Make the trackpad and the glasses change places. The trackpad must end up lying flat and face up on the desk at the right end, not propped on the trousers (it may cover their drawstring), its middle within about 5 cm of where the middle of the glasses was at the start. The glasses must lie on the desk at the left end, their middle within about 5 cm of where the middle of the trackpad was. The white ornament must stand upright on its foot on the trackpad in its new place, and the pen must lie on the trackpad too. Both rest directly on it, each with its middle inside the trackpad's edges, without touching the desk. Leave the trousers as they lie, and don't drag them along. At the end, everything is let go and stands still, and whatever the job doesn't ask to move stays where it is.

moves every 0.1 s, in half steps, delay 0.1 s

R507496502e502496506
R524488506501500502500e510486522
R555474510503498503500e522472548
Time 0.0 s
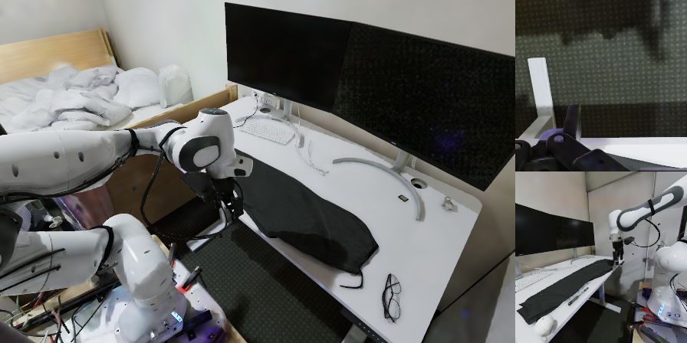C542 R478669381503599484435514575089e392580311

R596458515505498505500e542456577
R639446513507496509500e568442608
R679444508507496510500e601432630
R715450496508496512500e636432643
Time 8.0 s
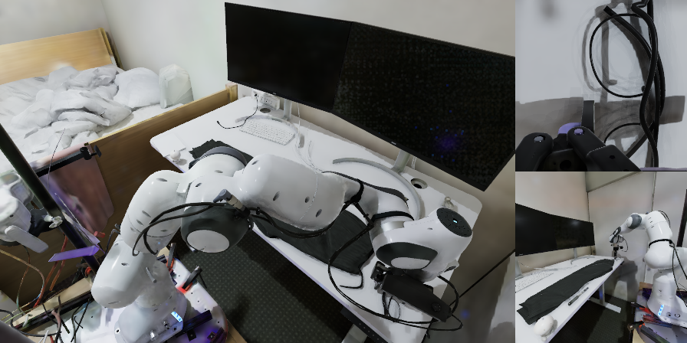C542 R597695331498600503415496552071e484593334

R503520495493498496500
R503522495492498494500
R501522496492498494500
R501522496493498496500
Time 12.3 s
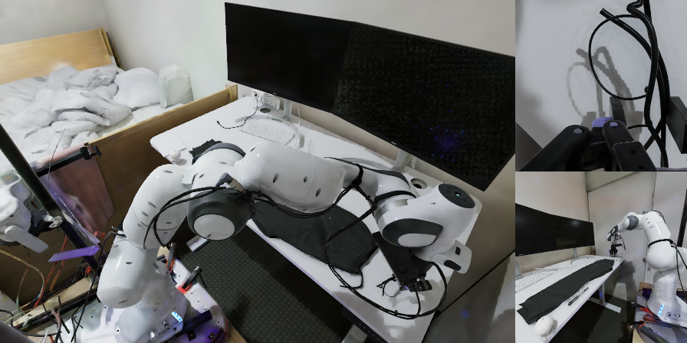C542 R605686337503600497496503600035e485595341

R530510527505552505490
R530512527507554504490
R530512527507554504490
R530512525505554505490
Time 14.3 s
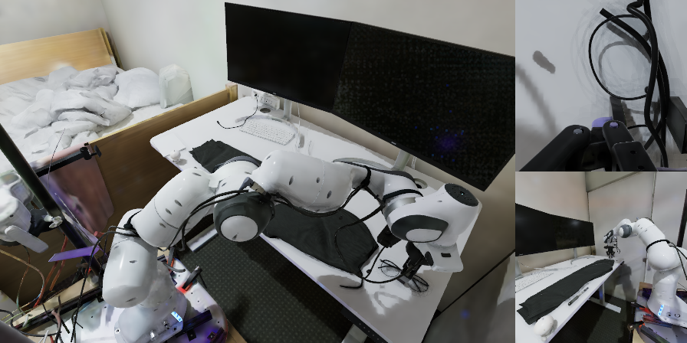C542 R613694345501600499571501570042e494607346

R510508506502498501516
R505502503501498502506
hold
R498494499
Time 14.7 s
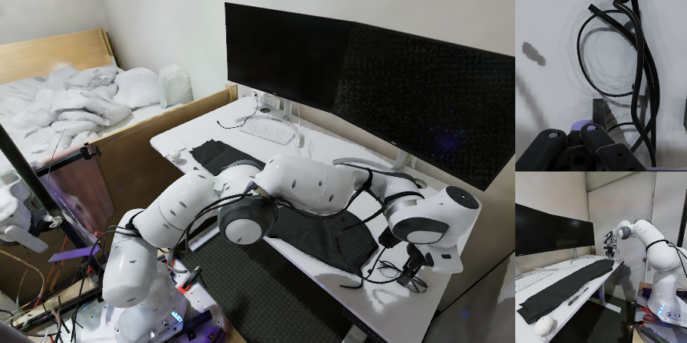C542 R614695346500600499571500570058e495609346

R497494497
R495496497
R496500499
R496500501
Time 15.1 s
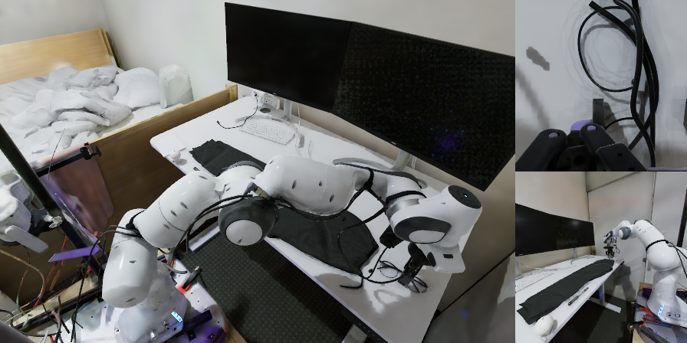C542 R615694345500600499571500571058e495609346

R496500501
R496472501
R496444501
R492416502
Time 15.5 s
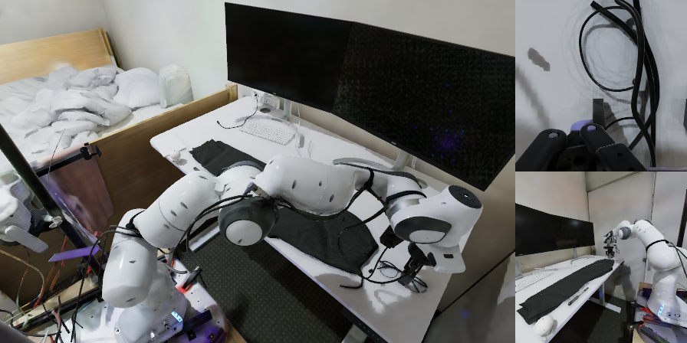C542 R614693345500600499571501571058e495609346

R487398499
R473396499500500500516
R460402497500500500516
R447410496500500500528
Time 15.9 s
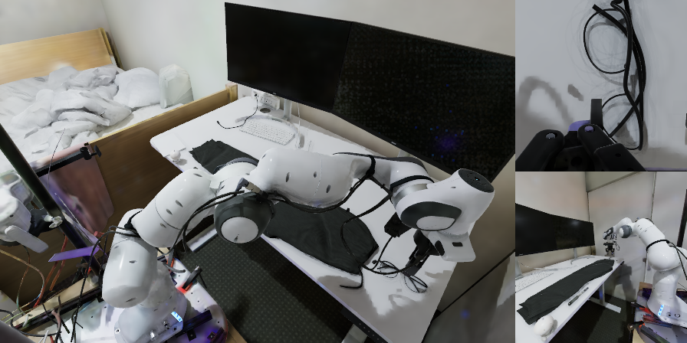C542 R613679346500600500570499571071e492605346

R436418495498500501518
R445446495498500501514
R455470496497500503508
R467490495
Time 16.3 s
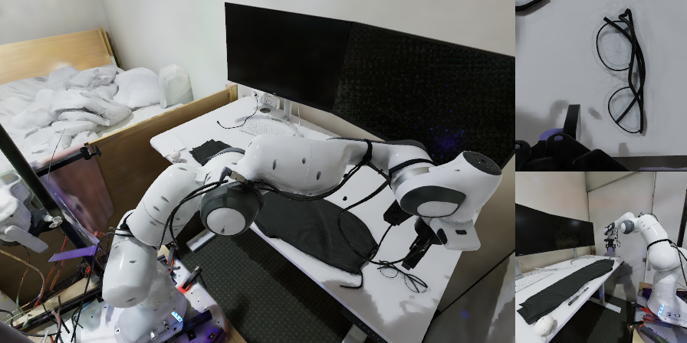C542 R608668346501600502571498571089e488598345

R476502494494500502500
R481506493494500502500
R484502494494500500500
R488498495
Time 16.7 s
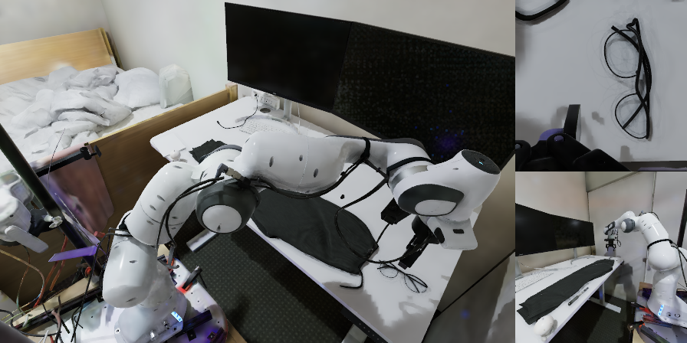C542 R606669346499600502570500571089e486596345

R495496495
R497498497
hold
R504502499
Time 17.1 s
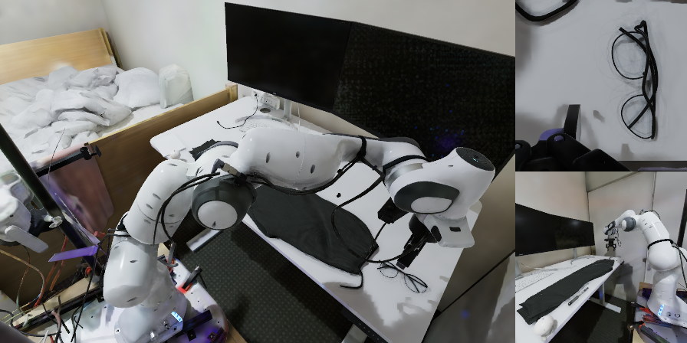C542 R605668345500600500570500571089e485595346

R504502501
R504502501
R504502501
R504502501
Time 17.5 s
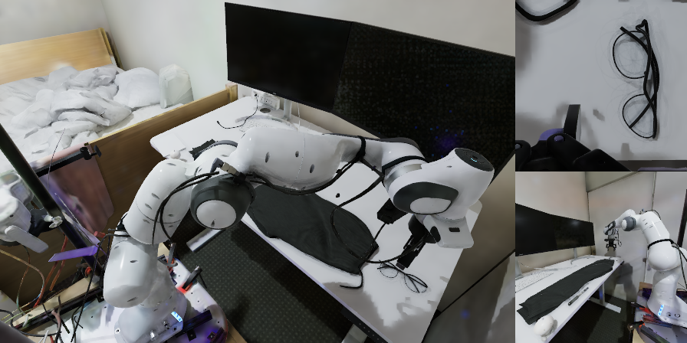C542 R605668345500600500570500571089e485594346

R504502501
R504502501
R504502501
R504502501
R504502501
R504502501
R504502499
R504502499
R504500499
R504500499
R504498499
hold
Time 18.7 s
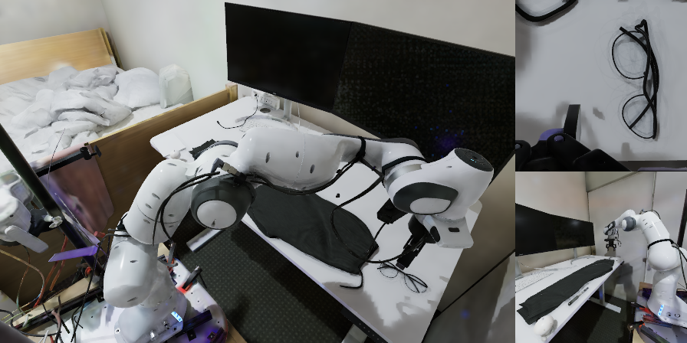C542 R605668345500600500571500571089e485594346

hold
hold
hold
hold
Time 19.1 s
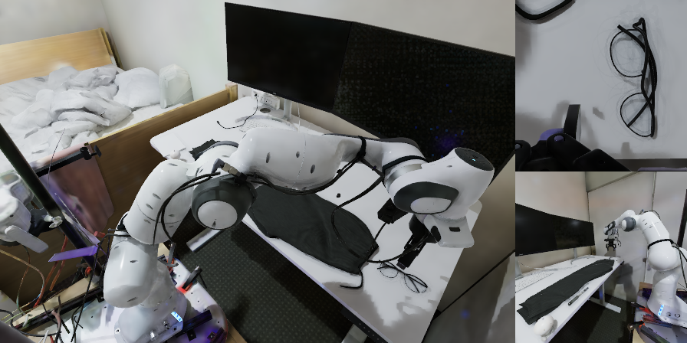C542 R605668345501600500571500571089e485595347

hold
R497500511e501502504
R493496550501494502500e498500515
R487494608501484502500e495500533
R473488678501474502500e486498554
R452484744501464502500e477496575
R423478794499458504500e467492590
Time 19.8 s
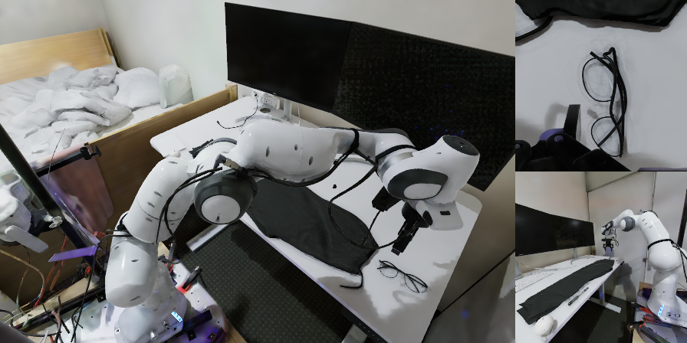C542 R604667366501600501563499578089e484595352

R432480716499468502500e471492566
R405476732499464502500e461488569
R369470759499456504500e448486575
R389474695499466504500e455486554
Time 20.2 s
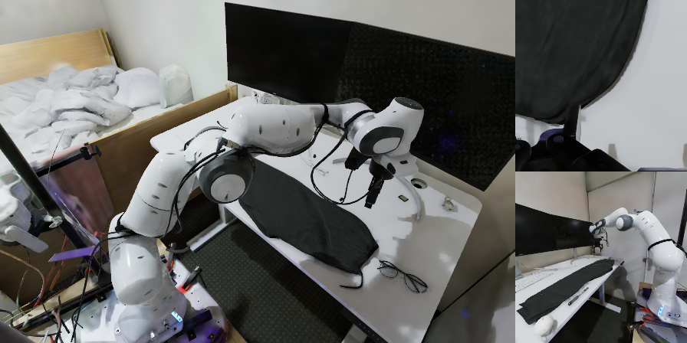C542 R592666407501600501545499589089e479595365

R343466739499458502500e440482567
R293462768499448502500e421480574
R330468701499460502500e436482553
R277464727497452503500e419480560
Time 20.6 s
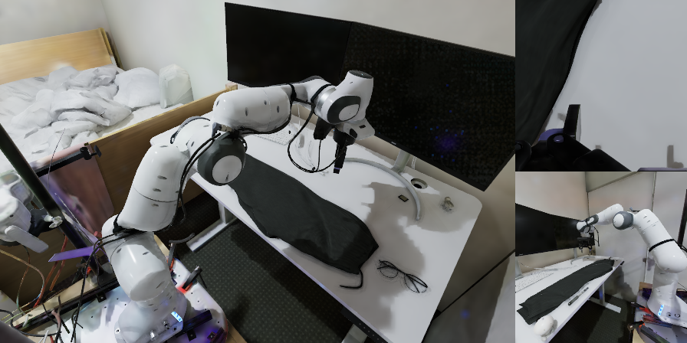C542 R568662448500600501523499597089e471594376

R345474635497468503500e443484535
R285468666497458503500e425482542
R217462692499448502500e403480546
R265468647499458502500e420480533
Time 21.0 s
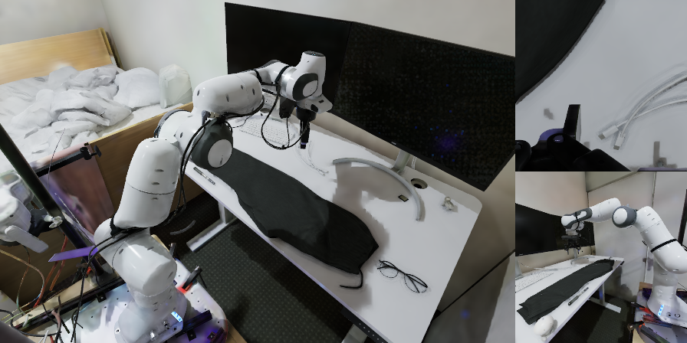C542 R538659477499600501502500600089e460593385

R208462652498450501500e401478534
R305472582496466501500e433480515
R250466587496458501500e419480514
R192462586498450501500e401478511
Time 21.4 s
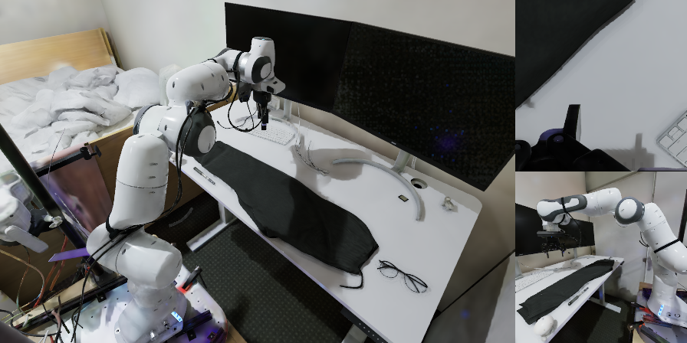C542 R499655499500600500480500598089e447592391

R251468560498460501500e421480506
R212464548498456499500e407478501
R197460525498452499500e405478494
R277468506498464501500e431482490
